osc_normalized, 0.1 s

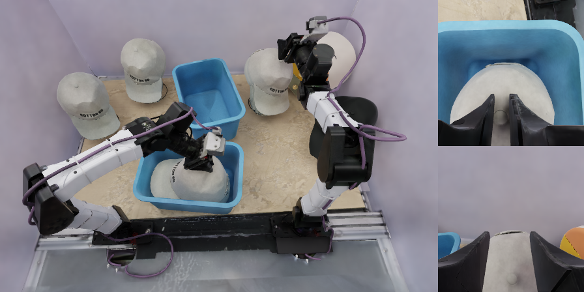R 537 -275 357, 97 21 15, 22 -97 -13, 46. L 148 -7 216, -16 -75 -64, -98 18 4, 16. Camera -171 -28 893, 50 -1 -87, -4 -100 -1

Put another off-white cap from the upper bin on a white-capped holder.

[0.000, 0.000, 0.000, 0.000, 0.000, 0.000, -0.02, 0.002, -0.006, 0.130, -0.001, -0.004, 0.003, 1.00]
